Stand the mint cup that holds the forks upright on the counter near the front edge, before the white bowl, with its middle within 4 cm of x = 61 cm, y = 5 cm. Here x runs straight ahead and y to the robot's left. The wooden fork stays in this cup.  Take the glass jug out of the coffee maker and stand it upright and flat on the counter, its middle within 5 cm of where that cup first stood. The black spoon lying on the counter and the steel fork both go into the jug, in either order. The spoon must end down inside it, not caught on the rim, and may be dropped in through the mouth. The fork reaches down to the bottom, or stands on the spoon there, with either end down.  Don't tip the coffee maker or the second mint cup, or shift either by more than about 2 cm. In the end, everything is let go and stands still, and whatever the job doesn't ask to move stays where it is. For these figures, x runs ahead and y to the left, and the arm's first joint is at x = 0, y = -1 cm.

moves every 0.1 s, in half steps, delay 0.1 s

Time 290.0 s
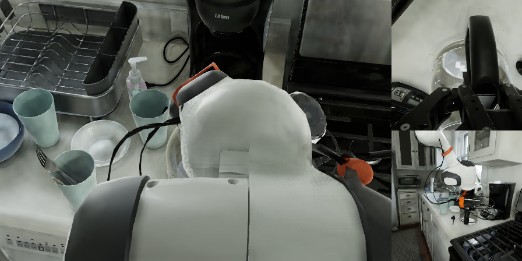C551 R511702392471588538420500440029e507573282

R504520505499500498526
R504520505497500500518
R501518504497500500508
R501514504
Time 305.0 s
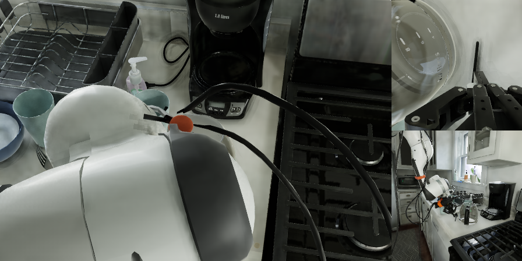C551 R475719392522587543434546441000e484580292

R478448474
R489470475
R496486477493502498500
R500496482493502498500
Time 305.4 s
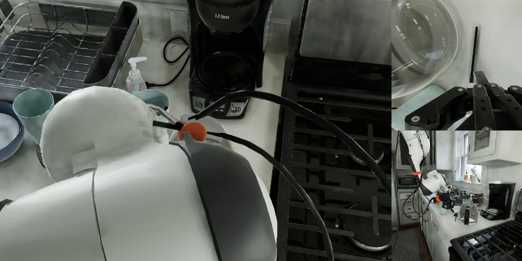C551 R472712391522587544434546441000e487577287

R500500484493500498500
R498500486
R498498486
R498498488
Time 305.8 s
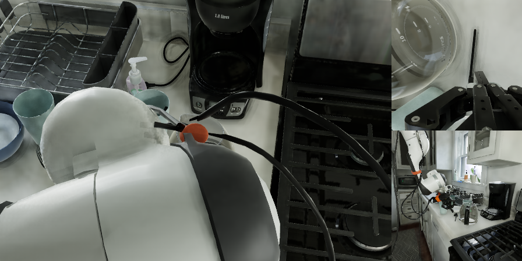C551 R472713390523588542434546440000e487577286

R499496493
R502496496
hold
hold
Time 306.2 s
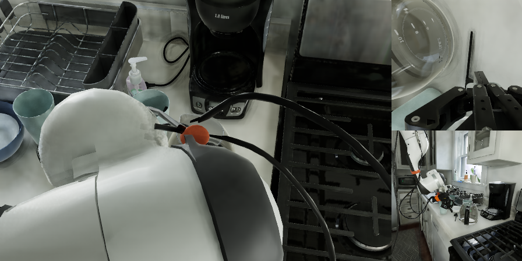C551 R472712388523588541434545440000e487576286

hold
hold
hold
hold
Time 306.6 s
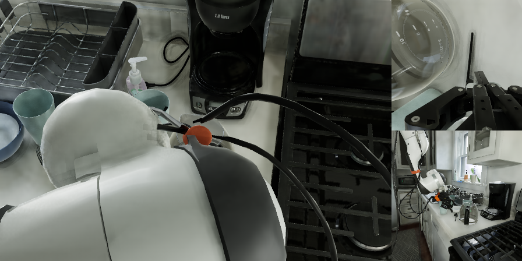C551 R472712388523588541434545440000e487576286

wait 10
R501508507
R502514512
R504530523501498502514
R504544536501496502512
R508556543501494502515
R510562549501494502505
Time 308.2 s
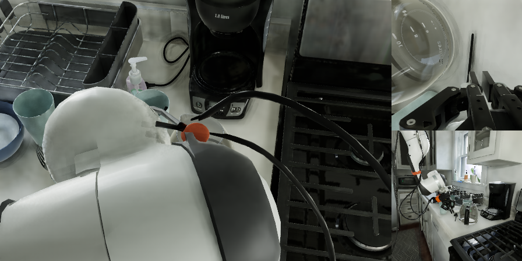C551 R473716390522589541434544439013e486578289

R510558544503494500500
R512550537503494500500
R512540529503494497500
R511532525
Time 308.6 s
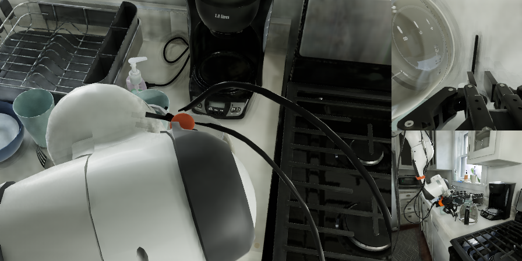C551 R475723393521589540435543438018e483582295

R508524522
R505518519
R504512517
R500500500500500500500
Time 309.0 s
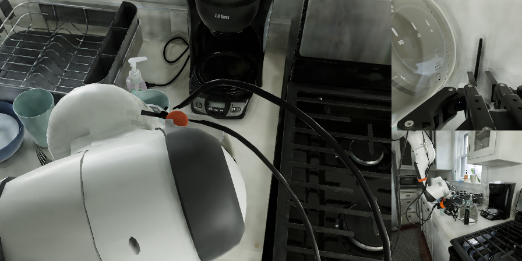C551 R476725394521589540436544437018e482584297

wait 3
R501500502
R502500506
R503500510
R505502512
R503504510500500500495
R501506510500500500495
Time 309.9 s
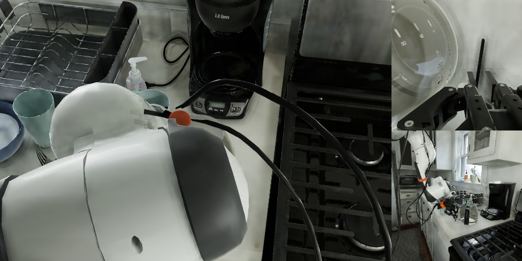C551 R477725395521589540435543437017e483584297

R499506508500500500493
R498508507
R498510507500498500493
R498510507
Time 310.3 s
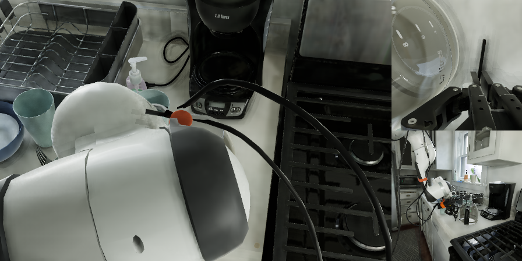C551 R477725395521589540435543437009e483584297

R498510507500498500495
R498510507
R498508507500498500495
R498508507
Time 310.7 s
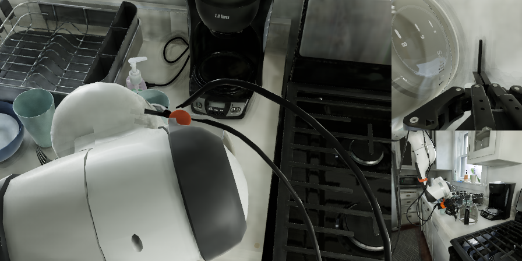C551 R477725396521589540436544437004e483585298

R498508504
R498508501
R500508500
R502508499
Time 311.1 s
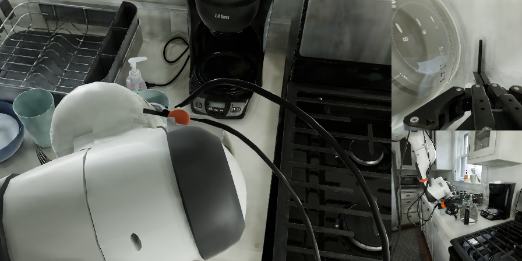C551 R476725396521589540436544437003e482585298

R500506497
R499502496
R495492494
R489480491
R483460486
R476440481
R474424478
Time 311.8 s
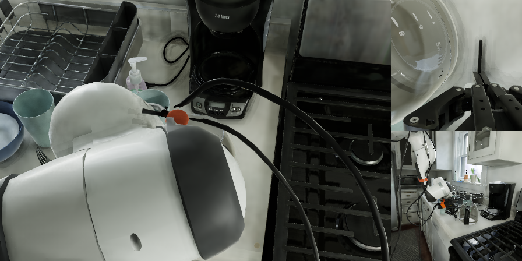C551 R474725396520589540436543436003e483584297

R475412474
R483420470
R491432468
R501452470
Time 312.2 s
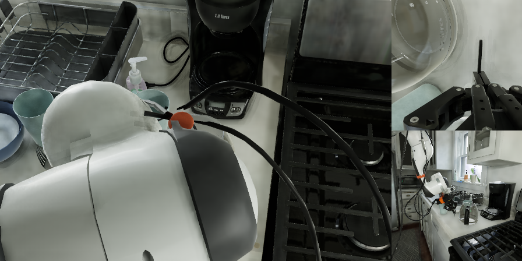C551 R469716396520589541436543437003e484581293

R508466472
R509476474
R509478477
R509478479
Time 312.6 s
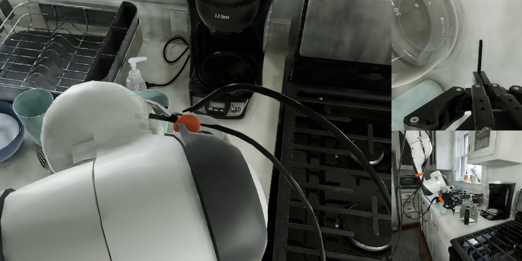C551 R469715395520589541436543436003e486579291

R507476481
R504478483
R503482487
R501490492
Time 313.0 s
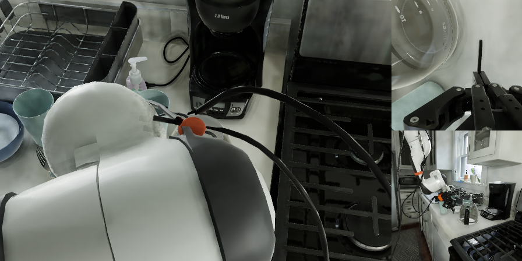C551 R470712393521589540436543437003e487578289

R502498496
hold
R500506503
R498506504
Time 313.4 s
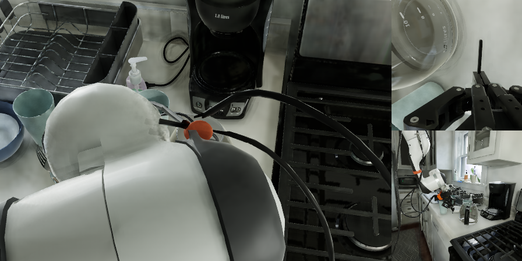C551 R470711392521589540436543437003e488577288

R498504507
R498504507
R498504507
R498504507
R498504507
R498504507
R498502507
R497500505
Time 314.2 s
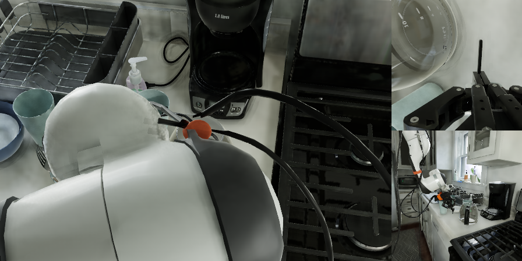C551 R470712392521589540436543437003e487577288

hold
hold
hold
hold
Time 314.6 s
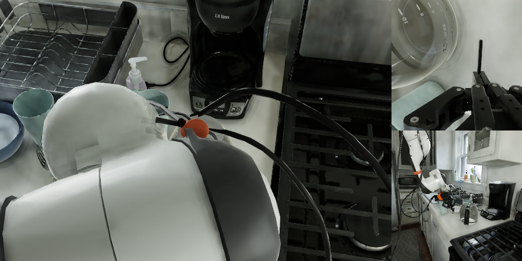C551 R470712393521589540436543437003e487577288

hold
R502488499
R502476499
R513442500495504497497
R526410499489506493497
R551376502476512486497
R572356502465514483497
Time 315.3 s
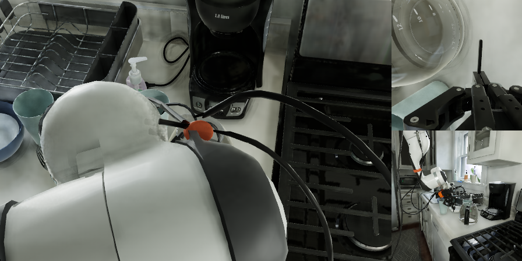C551 R473704394525590534434542437003e489576285

R596350506455518480497
R607354509449522477497
R618370516445524475497
R623388522443526475497
